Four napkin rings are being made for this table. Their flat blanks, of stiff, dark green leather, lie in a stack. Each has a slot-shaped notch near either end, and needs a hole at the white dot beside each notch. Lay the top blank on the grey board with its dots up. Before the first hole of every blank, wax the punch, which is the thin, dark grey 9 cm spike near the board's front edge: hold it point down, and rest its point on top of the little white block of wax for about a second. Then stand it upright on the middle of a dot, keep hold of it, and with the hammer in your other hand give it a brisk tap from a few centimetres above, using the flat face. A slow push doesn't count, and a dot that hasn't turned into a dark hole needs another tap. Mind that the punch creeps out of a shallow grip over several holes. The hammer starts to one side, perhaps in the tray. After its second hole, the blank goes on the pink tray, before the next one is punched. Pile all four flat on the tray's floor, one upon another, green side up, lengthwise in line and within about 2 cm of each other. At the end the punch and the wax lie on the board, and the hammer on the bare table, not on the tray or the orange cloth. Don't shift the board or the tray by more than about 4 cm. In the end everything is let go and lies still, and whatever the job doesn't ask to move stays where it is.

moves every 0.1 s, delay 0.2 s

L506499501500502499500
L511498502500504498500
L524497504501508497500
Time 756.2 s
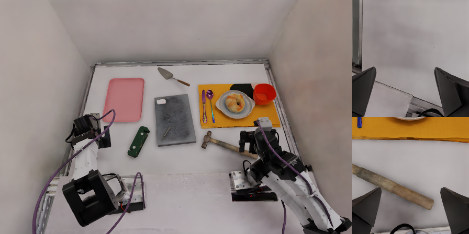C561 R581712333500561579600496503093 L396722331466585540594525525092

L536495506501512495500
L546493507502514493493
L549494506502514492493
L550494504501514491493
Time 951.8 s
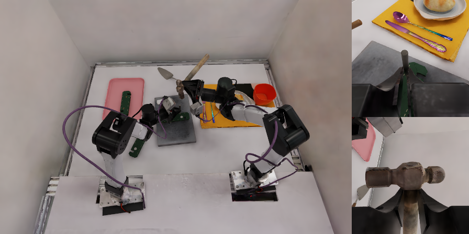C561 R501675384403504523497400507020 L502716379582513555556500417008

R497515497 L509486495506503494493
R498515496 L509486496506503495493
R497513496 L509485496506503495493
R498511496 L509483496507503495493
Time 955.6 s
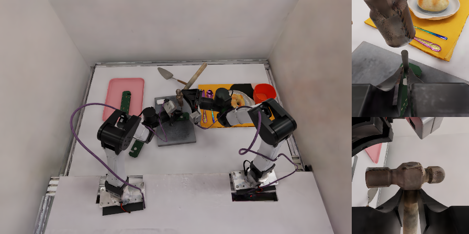C561 R501688382402503521499400505020 L504719377584510553553499415008

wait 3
R500501501 L498500501
R499501502 L497499503
R499501502 L497499503
R499501502 L498499502
R499500502
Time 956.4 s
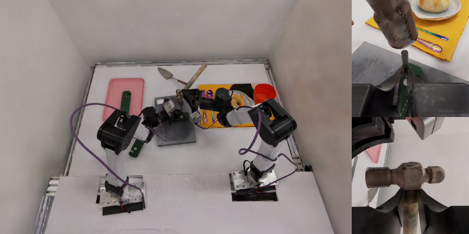C561 R501688383402503522498400505020 L504719378584510553553500415008

R499499502
R499499502
R499498502
R499497502
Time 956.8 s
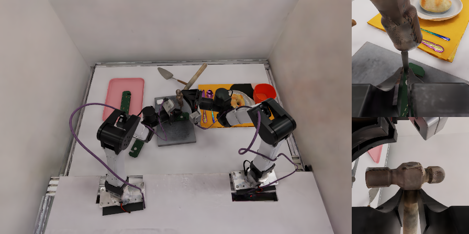C561 R501689383402503522498400506020 L504719378584510554554500416008

R499497502
R499497502
R499497501
R499497501
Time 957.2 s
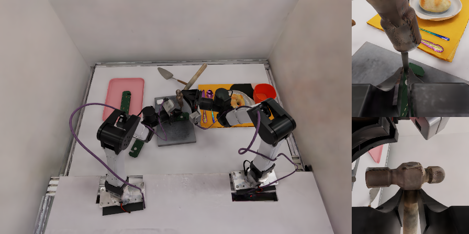C561 R501689383402503522498400506020 L504719378584510553553499415008

R499497501
R500497501
R500498501
hold
hold
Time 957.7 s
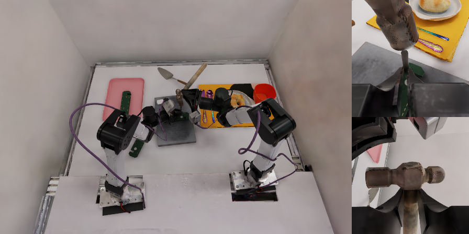C561 R501689383402503522498400506020 L504719378584510553553499415008

hold
L500503499
R500499501 L499505499499500501493
L499507499
L499509499498500501493
L499511498
L500512498497500501493
L500509498
L500506499
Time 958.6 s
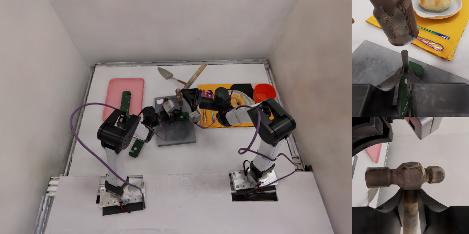C561 R500688383402503522498400505020 L503721378584511553553498415008

R500495500 L500504499
R500489501499500499490 L500505499
R501503500501500500490 L500505499
R502517498503500501490 L500505499
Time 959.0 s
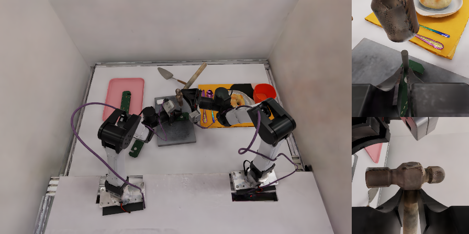C561 R500689384402504521498400507020 L503721378584512553553498415008

R502531496505500503490 L500504499
R503545495505500503490 L500502499
R505545492504500502490 L500502499
R506532491505500503490 L500502499
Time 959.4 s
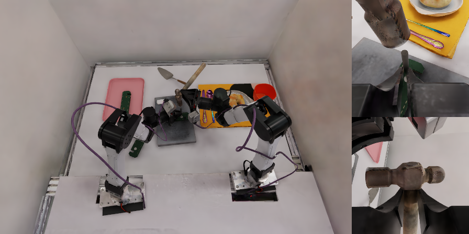C561 R500693385402502522499400505020 L503722378584512553553498415008

R505511491500500499490 L500498499
R505497492495501496490 L500494499
R504484493491501494490 L500490499
R505484494492501494490 L500490499
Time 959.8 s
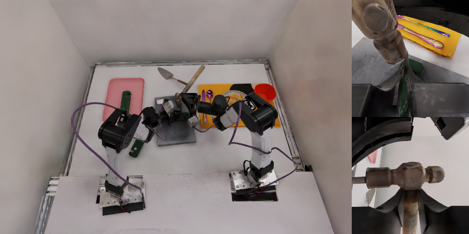C561 R499697385402495521504400497019 L503722378584512553553498415008

R505471495494501496490 L500490499
R504466497495501496490 L500490500
R502464498495501496490 L500490500
R501448499498501498490 L500475500
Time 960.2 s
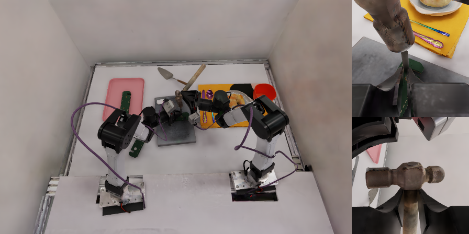C561 R500692384402501521500400504019 L503722377584513553553497415008

R502438499 L500460500
R503449498 L500458501
R503463497 L500464503504500499493
R495478496 L499474502503500500493
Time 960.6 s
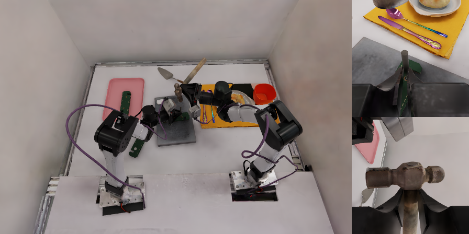C561 R499678384402503521498400507019 L503717377584514552553497415008

R487487496497500497490 L497480501502500500493
R474490496 L489478500504500500493
R463490494 L481474501507500499493
R458495495 L469481501508500499493
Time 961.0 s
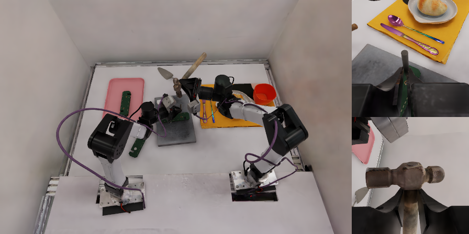C561 R497671384402505521497400508019 L503711377584514552553496415008

R457505498 L462491498507501499493
R468515502499503498490 L462498494506502500493
R480516505500504499490 L467496493508503499493
R491510505501504500490 L480491493509504499493
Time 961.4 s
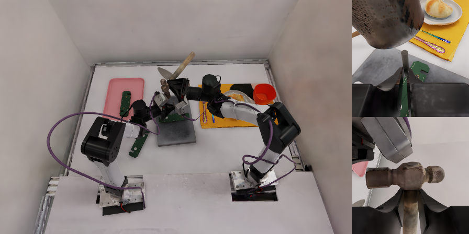C561 R482671381402506518495400508019 L491709378582512556556497417008

R497507505503503501490 L489492493509504499493
R499504504504503502490 L494494494508504500493
R501504502505502503490 L496498494507503500493
R501503500505501503490 L496500496506502500493
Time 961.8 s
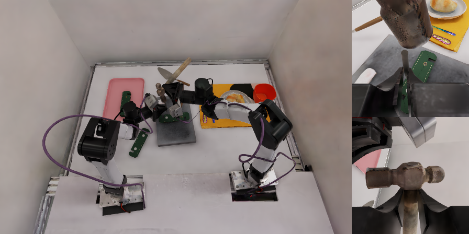C561 R480677382403510520492401511019 L484709378583510555556499417008

R501504499504500503490 L497504497505501500493
R502506497503500502490 L499508497504501500493
R502508497503500501490 L499511497503501501493
R503509496 L499510497
